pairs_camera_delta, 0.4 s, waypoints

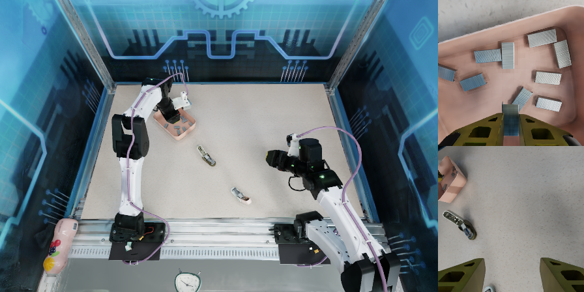R 201 39 888, -45 -23 86, 86 15 49, 42. L -203 -122 1096, 16 39 91, 51 76 -41, 11. Camera 944, 0 -50 -86

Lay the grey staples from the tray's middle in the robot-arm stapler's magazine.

R: position x=+0 y=+0 z=+0 grip=+1 | L: position x=+48 y=+6 z=-56 rotation rx=+3.9 ry=+5.3 rz=+14.0 grip=-5
